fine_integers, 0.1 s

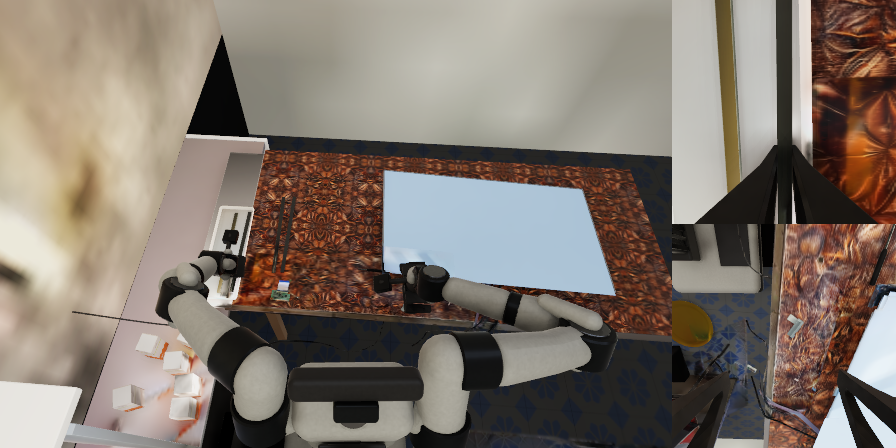R 307 -173 163, 1 1 -100, 100 3 1, 89. L 458 354 15, 38 -4 -93, -8 -100 1, 11. Camera -94 23 1205, 52 1 -86, 1 -100 -1
30668,-17300,16292,-21897,-22523,-217,8902,45752,35434,1540,30576,-1228,5995,1082

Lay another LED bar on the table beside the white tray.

30668,-17300,16292,-21897,-22523,-218,8895,45581,35460,1428,30552,-1333,5988,0
